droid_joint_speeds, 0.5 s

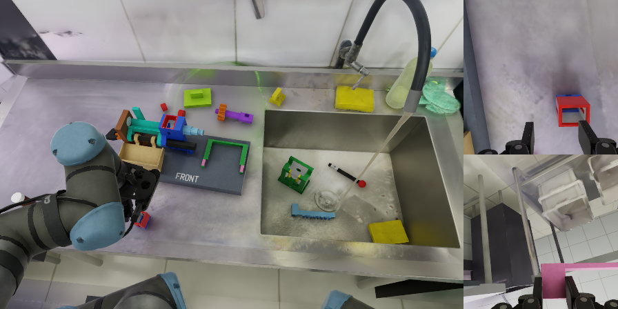R joints 67 -121 -126 -10 31 -93, -319 223 318, 21 83 -51, -92 35 19, 25. L joints -65 -68 -148 -53 91 125, 291 295 325, 0 0 -100, -98 18 0, 45. Camera 73 10 1020, 47 8 -88, 9 -100 -4

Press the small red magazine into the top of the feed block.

[0.00, 0.00, 0.00, 0.00, 0.00, 0.00, 1.00, 0.03, 0.06, -0.04, -0.02, 0.00, 0.03, 0.38]
